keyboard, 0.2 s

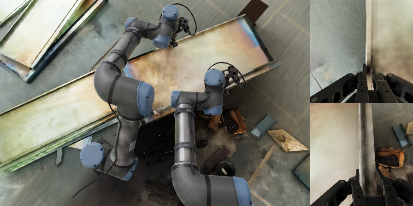R 361 1174 409, 39 90 18, 41 1 -91, 38. L 99 1226 695, 8 100 4, 41 0 -91, 10. Camera 1511, 0 97 26, 100 0 0

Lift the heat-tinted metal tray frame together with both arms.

R> a8 s8 e1 x38 L> a2 s4 e1 x10
